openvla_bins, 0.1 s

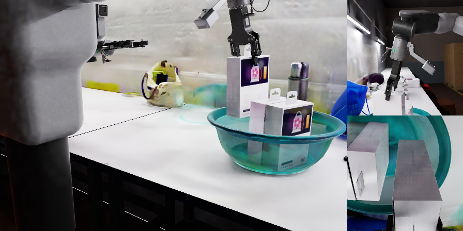R 200 -156 882, 25 89 37, -58 -17 80, 50. L -121 -238 1050, 77 4 -63, -63 20 -76, 69. Camera 333, 0 -97 -25

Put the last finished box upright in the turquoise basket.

129 132 128 127 130 130 31 128 128 128 128 128 128 252
